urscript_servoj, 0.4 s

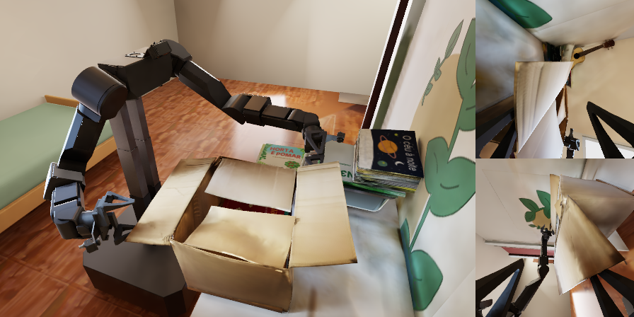R joints 29 15 -51 -110 -120 -5 69, 223 -405 210, 86 50 1, 4 -5 -100, 97. L joints 61 0 -25 38 91 6 -59, 677 -25 264, 33 -89 -30, -6 -34 94, 98. Camera 682 -800 768, -29 77 -56, 94 35 0
servoj([0.5020, 0.2546, -0.8950, -1.9118, -2.1018, -0.0936, 1.2097]) # right
rq_move(6) # right
servoj([1.0563, -0.0037, -0.4408, 0.6579, 1.5924, 0.1081, -1.0213]) # left
rq_move(6) # left

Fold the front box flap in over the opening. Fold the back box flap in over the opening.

servoj([0.4636, 0.3285, -1.0173, -2.1197, -2.1083, -0.2615, 1.1812]) # right
servoj([1.0378, -0.0675, -0.4602, 0.9984, 1.5822, 0.2418, -1.0742]) # left
rq_move(3) # left
